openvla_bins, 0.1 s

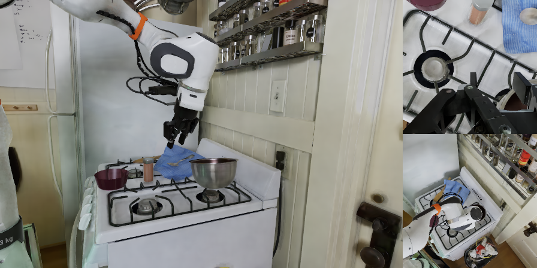R -86 31 753, -30 81 50, 63 -22 74, 47. Camera 340, 4 -99 -16

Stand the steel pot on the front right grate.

136 128 124 121 120 117 117
